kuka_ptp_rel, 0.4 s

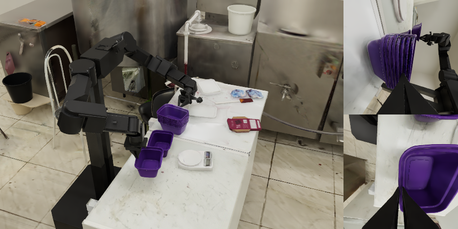R joints -90 66 111 -103 -45 58 47, 333 -334 140, 1 0 -100, 96 27 1, 6. L joints 25 -44 -38 88 120 0 -75, 367 168 121, -16 -92 -35, -7 -34 94, 0. Camera 934 -1451 1240, -29 77 -56, 93 36 0

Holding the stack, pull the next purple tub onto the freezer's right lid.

R: PTP_REL {A1 4.49, A2 -1.15, A3 0.00, A4 1.72, A5 4.69, A6 -3.14, A7 -3.34}
R: GRIP(0.0)
